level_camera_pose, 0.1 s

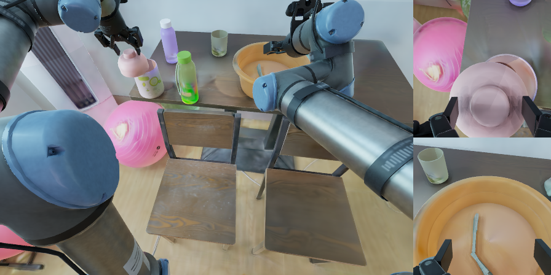R 239 384 633, -3 64 76, 100 0 4, 87. L -297 388 668, 0 95 31, 100 0 -2, 70. Camera 923, -3 81 58, 100 4 0
R560596408497564576600500504087 L426597417500595531600500498070

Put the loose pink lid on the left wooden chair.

R560596408497564577600500504088 L426597417500595531600500498028
